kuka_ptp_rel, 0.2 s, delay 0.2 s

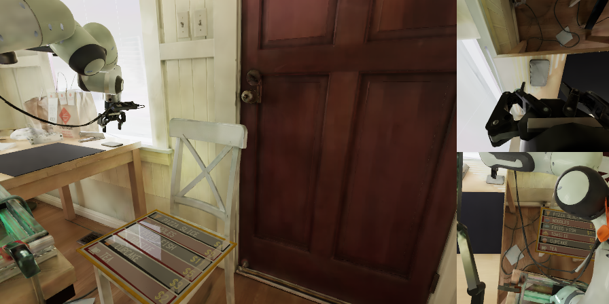R joints 9 73 50 -65 -45 126 -42, 596 520 81, -4 24 -97, -99 -12 1, 88. Camera -20 -708 325, 77 57 -29, 59 -81 -1

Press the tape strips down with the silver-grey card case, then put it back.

END
